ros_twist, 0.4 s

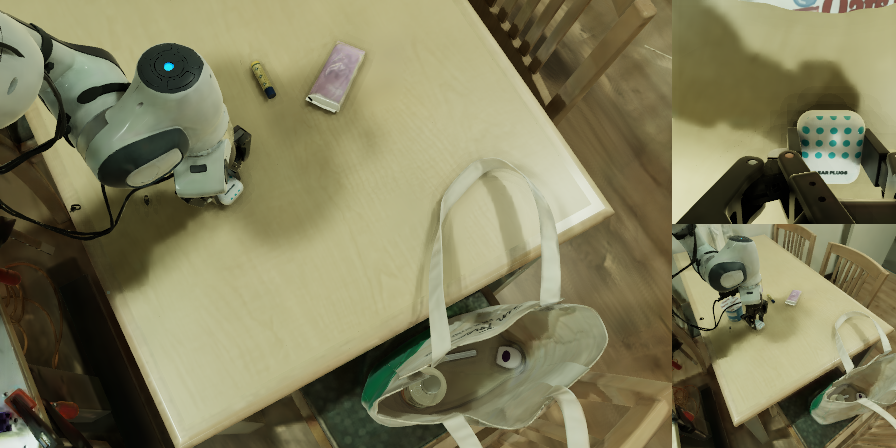R 505 62 17, -1 -4 -100, 92 39 -2, 44. Camera 486 -347 1032, 14 25 -96, 88 -47 0

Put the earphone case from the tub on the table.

twist: {linear: {x: 0.001, y: -0.001, z: 0.003}, angular: {x: 0.00, y: 0.00, z: 0.00}}
gripper: {position: 0.005}
